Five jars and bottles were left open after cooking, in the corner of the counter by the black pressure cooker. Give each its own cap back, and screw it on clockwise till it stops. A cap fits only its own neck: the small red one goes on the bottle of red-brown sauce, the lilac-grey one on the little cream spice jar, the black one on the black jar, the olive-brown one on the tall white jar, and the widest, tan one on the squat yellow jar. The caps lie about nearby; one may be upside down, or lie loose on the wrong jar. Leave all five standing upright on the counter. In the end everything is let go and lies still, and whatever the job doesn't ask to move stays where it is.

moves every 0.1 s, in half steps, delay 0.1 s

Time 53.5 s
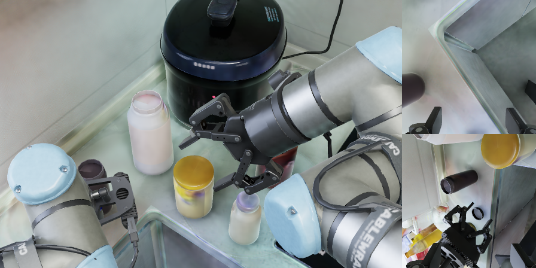C548 R496630356427568508561570463077 L450682354503598522532520408071

R499440430590438533500 L415508480472454500500
R499444434586444531500 L423508482472458498500
R500458450569460521500 L439506487480468498500
R501468460553470516500 L455504491484476497500
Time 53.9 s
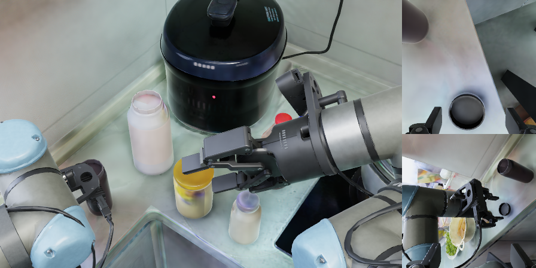C548 R495619344412547507547583529077 L436683350499600505557504418071

R502484480525486508500 L478502494494488500500
R501494490510494505500 L490500499496494500500
hold
hold
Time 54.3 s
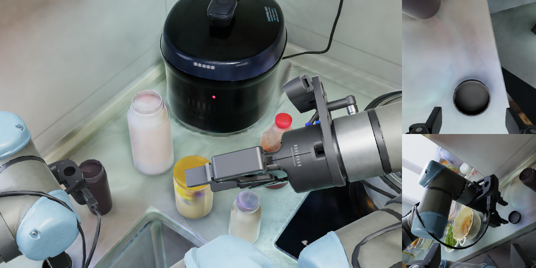C548 R495616340409541506539579547077 L431684349500600500563500423071

hold
hold
L500516500
L500534500
L502550500
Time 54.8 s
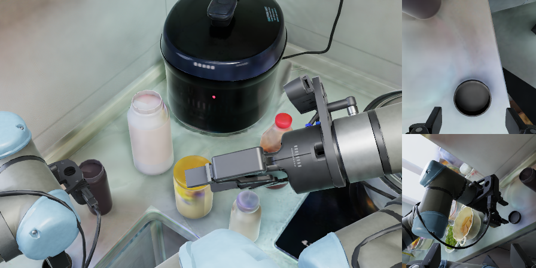C548 R495616340409541507539579547077 L431686350500600500563500423071

L502552500
L502544498
L500536498
L500522498
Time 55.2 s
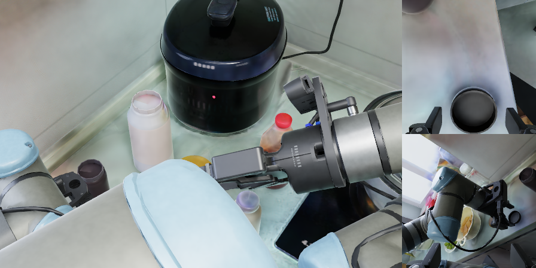C548 R495616340409541507539579547077 L431694350500600500563500423071

L500514498
L502506498500500500460
L502504498500502500460
L502502498500502500460
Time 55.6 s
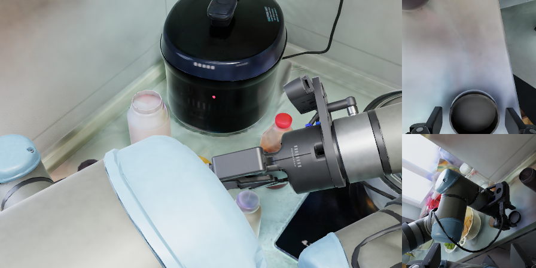C548 R495616340409541507539579547077 L431696350500600500563500423063

L500502498500500500460
L502502498500500498460
L502502498500500498460
L502502498498500500460
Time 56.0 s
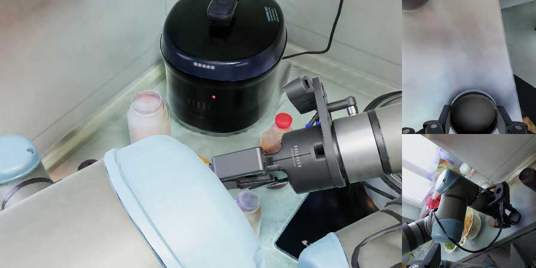C548 R495616340409541507539579547077 L431696350500600500563500422052

hold
hold
hold
hold
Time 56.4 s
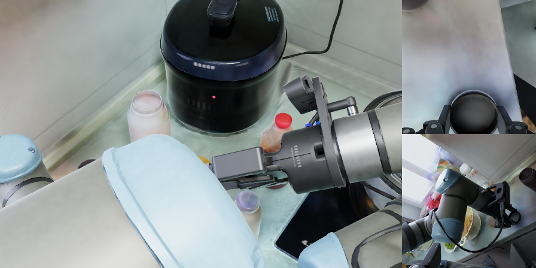C548 R495616340409541507539579547077 L431696350499600500563500423052

L502472496
L502444496500502498490
L514410497497514484490
L528402496492528471490
L549400494492544451490
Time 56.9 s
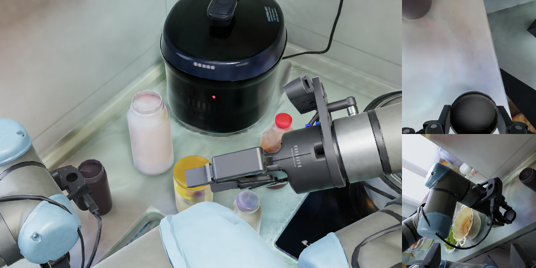C548 R495616340409541507539579547077 L434683349508600497557493418052

L559406490492550441490
L571408489502554424490
L577406488506554416490
L585404486521550403490
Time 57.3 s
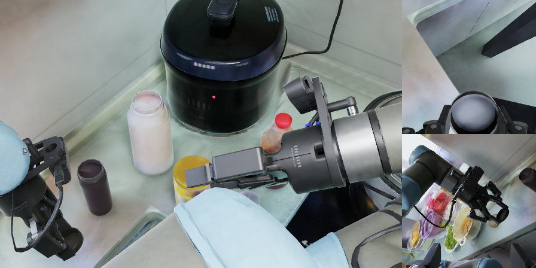C548 R495616340409541507539579547077 L444668347542590488525475406052

L589400487528546398490
L591398487540536391490
L589396487544530391490
L587396487550516389490
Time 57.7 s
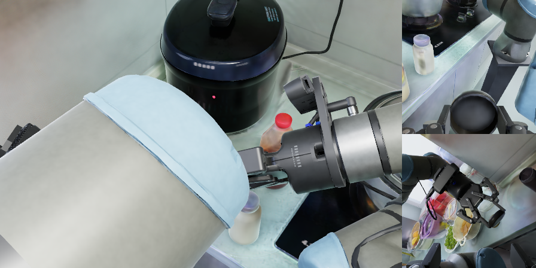C548 R495616340409541507539579547077 L463647344589542483483497402052

L585394488552508390490
L581398488552492396490
L577402488548484401490
L561422491534478424490
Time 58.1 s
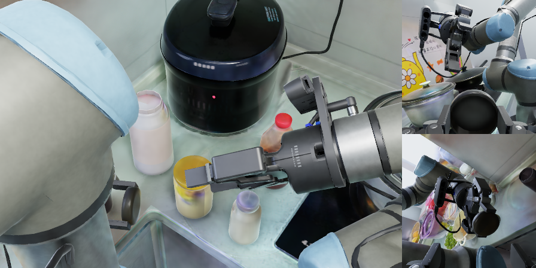C548 R495616340409541507539579547077 L477631342599489487491534406052

L547440493522480442490
L524470498510488473490
L510488499505496488490
hold
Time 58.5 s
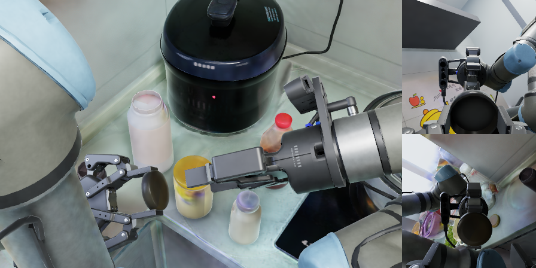C548 R495616340409541507539579547077 L484621341591459493514546412052

hold
hold
R480508502
R462516505
R447524506
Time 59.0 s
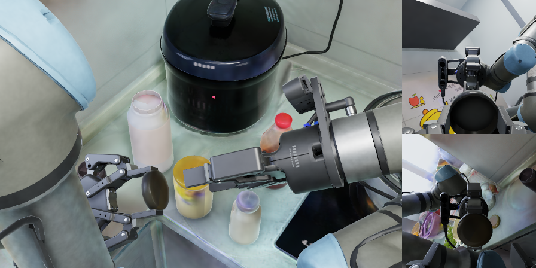C548 R492617340409540507539579547077 L484621341591459493514546412052

R451524506
R460518503
R470514502
R480508500
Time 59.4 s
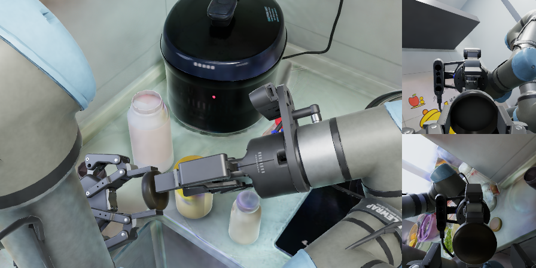C548 R485621341409541507539579547077 L484621341591459493514546412052

R484508501
R490504501
R492504501
R496502500
